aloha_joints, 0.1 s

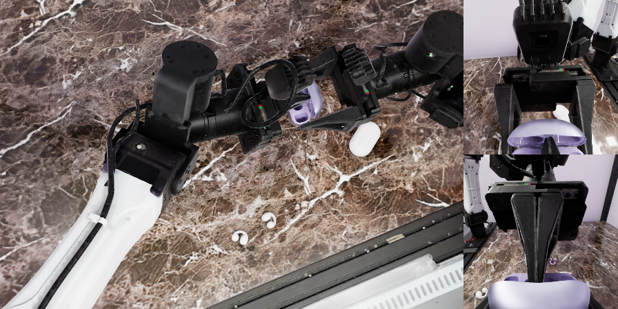R joints 38 99 38 58 -52 -2, 271 -61 184, 8 100 -3, 100 -8 -1, 64. L joints -46 108 78 1 45 21, 270 -55 207, -8 -94 -34, -100 8 0, 0. Camera 135 98 757, 18 -7 -98, -37 -93 0
[-0.805, 1.882, 1.367, 0.018, 0.779, 0.367, 0.00, 0.662, 1.731, 0.670, 1.013, -0.913, -0.035, 0.68]

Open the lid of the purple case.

[-0.808, 1.874, 1.408, -0.015, 0.781, 0.356, 0.00, 0.657, 1.735, 0.672, 1.000, -0.923, -0.038, 0.25]
